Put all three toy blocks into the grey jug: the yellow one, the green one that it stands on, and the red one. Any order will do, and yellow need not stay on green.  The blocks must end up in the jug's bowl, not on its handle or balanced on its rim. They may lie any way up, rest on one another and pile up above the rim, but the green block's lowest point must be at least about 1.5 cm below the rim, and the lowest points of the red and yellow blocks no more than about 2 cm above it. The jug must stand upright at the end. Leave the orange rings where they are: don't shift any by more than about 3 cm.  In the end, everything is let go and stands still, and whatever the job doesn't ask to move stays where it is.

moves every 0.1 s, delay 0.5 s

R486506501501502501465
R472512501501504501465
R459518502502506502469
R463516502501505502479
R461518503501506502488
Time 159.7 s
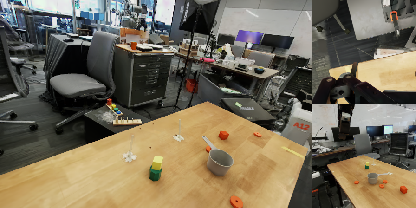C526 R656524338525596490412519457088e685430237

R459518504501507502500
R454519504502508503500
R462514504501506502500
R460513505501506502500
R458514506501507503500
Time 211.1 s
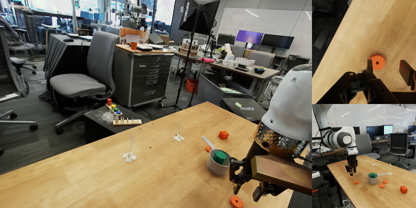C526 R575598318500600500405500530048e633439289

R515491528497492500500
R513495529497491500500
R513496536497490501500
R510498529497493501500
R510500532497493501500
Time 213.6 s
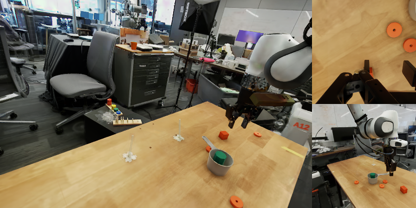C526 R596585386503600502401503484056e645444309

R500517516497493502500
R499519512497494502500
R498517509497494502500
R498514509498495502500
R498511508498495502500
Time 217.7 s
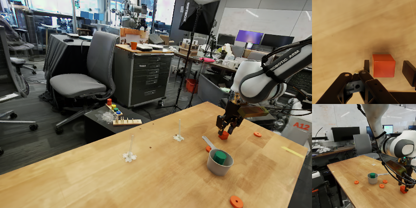C526 R599610405499600498406499466056e643468329

R502500502
R503500502
R502500501
R502500501
hold
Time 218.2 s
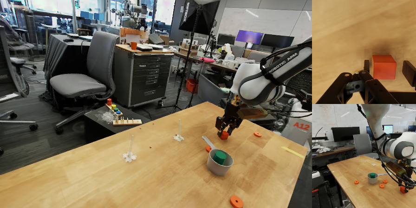C526 R599612406499600498406498466056e643469330

hold
hold
hold
hold
hold
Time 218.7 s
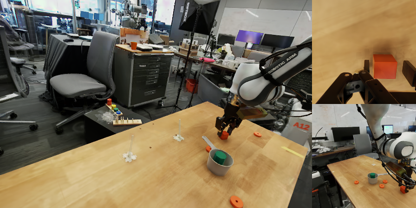C526 R599612406501600499406500465056e642469330

R500500500500501501460
R500499500500500501460
R500499500500500501460
R500499499500500500460
R500499499500500500466
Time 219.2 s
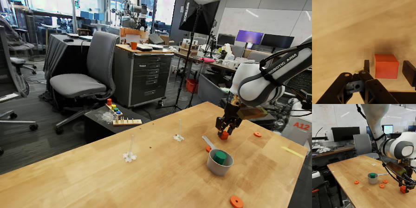C526 R600612406501600499406501465056e642469330

R500499499500500500467
R500499499500500500467
R500499499500500500467
hold
hold
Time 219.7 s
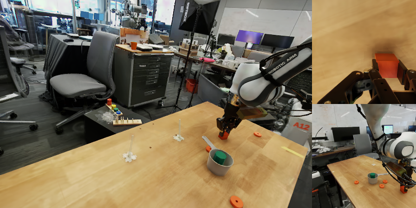C526 R599612407501600500406501465033e642469330

R502477495
R503455492
R500435485
R497422476
R489428459
R482439445
R479460438497500499490
R478476437497500499490
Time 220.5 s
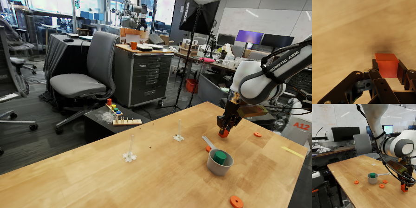C526 R599607408501600501406501465033e642466328

R480486442
R482492446
R483494449
R483495451
R489494464
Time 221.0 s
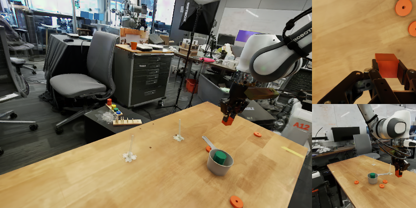C526 R592586397500600502406501465033e645451317

R488494464
R486494462
R484494459
R482497456
R483499458
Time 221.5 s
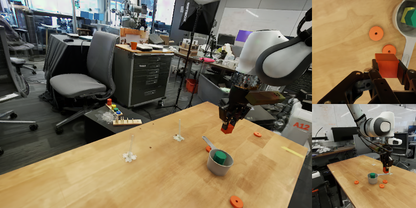C526 R583584378501600499407501465033e642445309

R488500465
R493505475
R497509484
R499511490
R500510493
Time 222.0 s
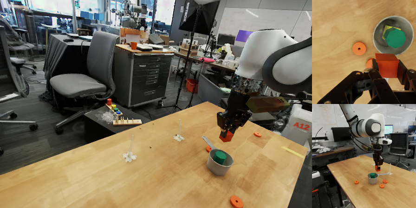C526 R577584365501600499406500465033e641442304

R499512496
R499512498
R499513499
R499513500
R499513501
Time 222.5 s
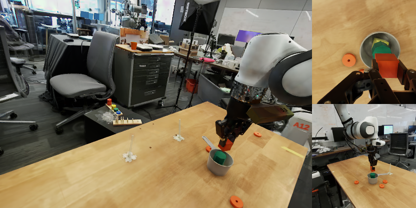C526 R574587357501600499406500465033e639442302

R499511501
R499508502
R499505502
R499503503
R499502503
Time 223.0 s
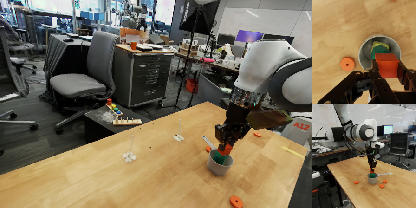C526 R574591356500600499406500465033e638443303

R498502502
R498502502
R498502502
R499501502
hold
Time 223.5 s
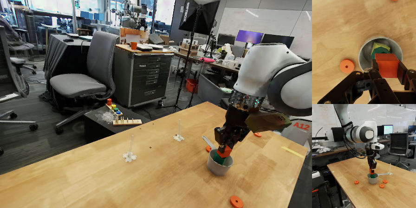C526 R574593356501600499406500465033e637444304

hold
hold
hold
hold
R500499499500500500540
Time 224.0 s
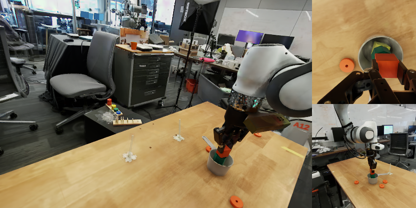C526 R574593356501600500406501465033e636445304

R500499499500500500540
R500499499500500500540
R500499499500500500540
R500477499500500500538
R500455499500500500529
R500433498500500500519
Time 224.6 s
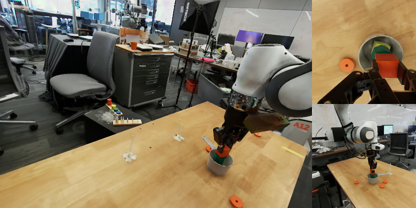C526 R574593356501600500406501465037e636445304

R502419495499500500510
R504435493
R507458491
R508482491497499500500
R509498490496499500500
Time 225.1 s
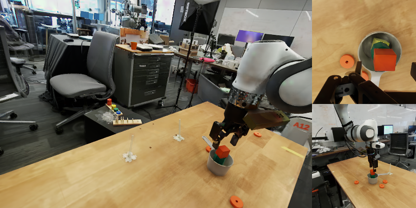C526 R573589358501600501406501465082e637443302

R508503490496499500500
R507502491496499500500
R505499494
R503498496
R501497498
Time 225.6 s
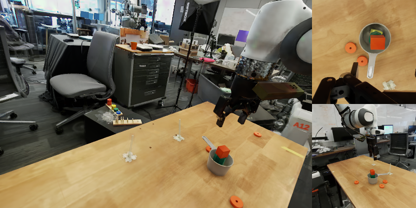C526 R572570358501600503406502466088e644435293

R501496499
R500497499
R501497499
R501499500
hold
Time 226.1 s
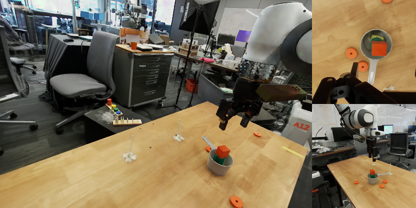C526 R573571356501600499406500465088e644435294

hold
hold
hold
hold
hold
